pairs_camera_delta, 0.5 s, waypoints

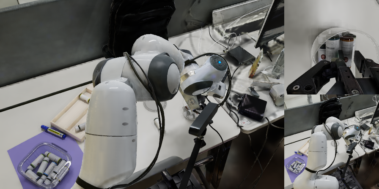R 236 45 1222, -11 46 88, -41 -83 38, 21. Camera 1002, 0 -66 -75

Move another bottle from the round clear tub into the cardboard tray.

position x=+14 y=+8 z=-16 rotation rx=-9.3 ry=+2.9 rz=-3.4 grip=+1
